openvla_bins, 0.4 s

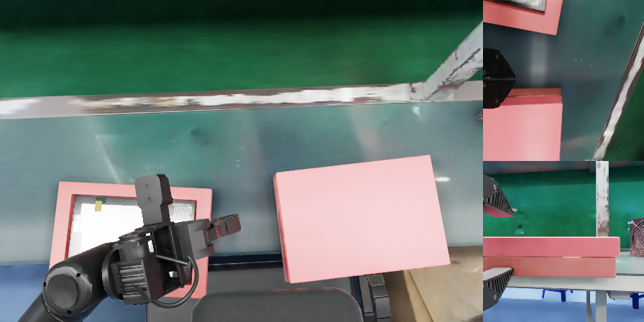R 243 218 964, -11 -98 19, 1 19 98, 68. L -16 111 919, 49 -9 87, 85 -17 -50, 2. Camera 1034, 0 -19 -98

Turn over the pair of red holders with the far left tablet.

124 96 132 128 128 128 165 128 128 128 128 128 128 7
